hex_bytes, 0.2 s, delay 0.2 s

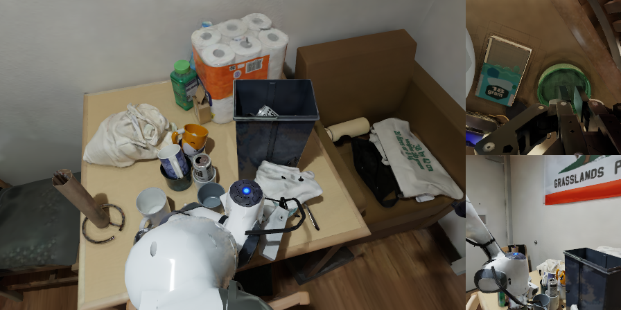R 25 886 291, 0 100 2, -37 2 -93, 13. Camera 919, 0 82 57, 100 0 0

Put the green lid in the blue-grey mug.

7FF80A7FE800800800D9A
